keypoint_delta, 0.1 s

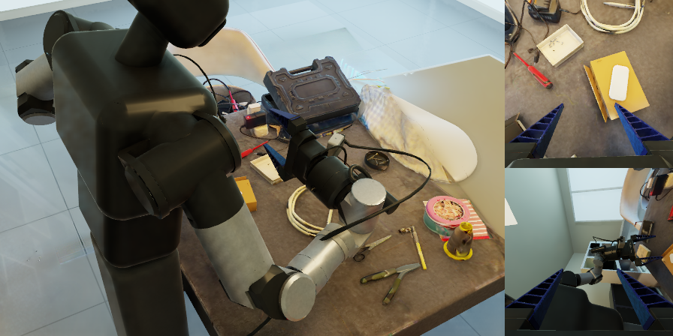R 41 698 990, -56 -15 81, -10 99 12, 103. L -116 956 1169, 56 83 -6, -7 -2 -100, 102. Camera 1019, 0 63 77, 100 0 0

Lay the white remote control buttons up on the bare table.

R500500500500504501500495500 L535490456467500473529495469
